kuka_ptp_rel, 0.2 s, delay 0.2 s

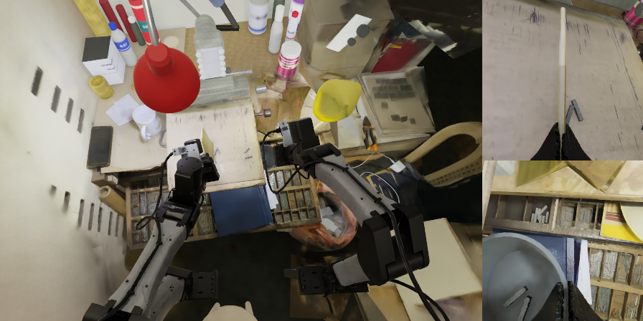R joints 16 97 66 -27 -9 7, 395 -88 93, 45 29 -85, 24 -95 -20, 6. L joints -15 68 36 1 -3 -25, 361 144 157, 84 -17 -51, 1 -94 33, 3. Camera 50 51 842, 40 -2 -92, -4 -100 0

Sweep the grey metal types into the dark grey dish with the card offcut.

R: GRIP(0.0)
L: PTP_REL {A1 -5.66, A2 3.05, A3 2.50, A4 -0.37, A5 -4.34, A6 -3.26}
L: GRIP(0.0)
